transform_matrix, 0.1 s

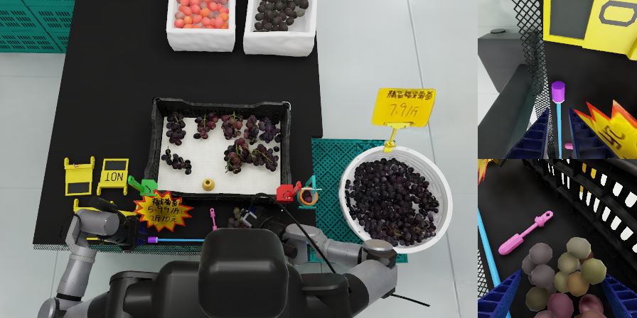R 254 -25 26, 35 71 -61, 86 -51 -9, 95. L 183 318 68, -8 -25 -96, 100 0 -8, 26. Camera 79 -8 1394, 29 -1 -96, 1 -100 2
right matrix: 0.378 0.855 0.354 0.254 0.489 -0.510 0.708 -0.025 0.786 -0.094 -0.611 0.026; gripper: 0.095
left matrix: -0.018 0.997 -0.079 0.183 0.968 -0.003 -0.251 0.318 -0.250 -0.081 -0.965 0.068; gripper: 0.026

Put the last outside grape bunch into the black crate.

right matrix: 0.380 0.855 0.354 0.254 0.490 -0.510 0.707 -0.024 0.785 -0.096 -0.613 0.024; gripper: 0.089
left matrix: -0.018 0.997 -0.080 0.183 0.968 -0.003 -0.250 0.318 -0.250 -0.082 -0.965 0.068; gripper: 0.027
